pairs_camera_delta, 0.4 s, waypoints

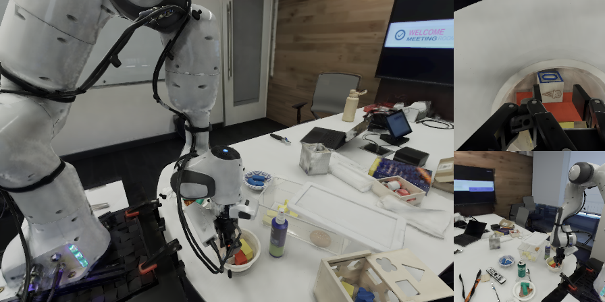R -2 306 683, 0 89 45, -46 -40 79, 39. Camera 652, -2 -89 -46

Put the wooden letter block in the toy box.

position x=+2 y=+24 z=+10 rotation rx=+0.2 ry=+0.3 rz=-0.9 grip=-1
